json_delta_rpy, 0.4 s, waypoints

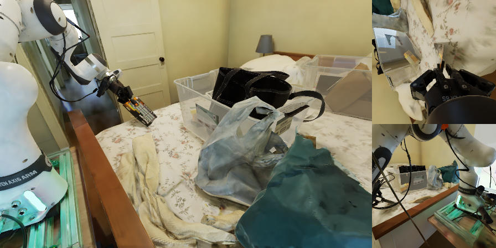R 442 462 110, 42 -62 -67, -38 55 -74, 25. Camera 203 -547 534, 44 75 -50, 85 -52 -4

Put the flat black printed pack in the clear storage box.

{"arm": {"position": {"x": 7.5, "y": -6.1, "z": 52.8}, "grip": 0.27}}
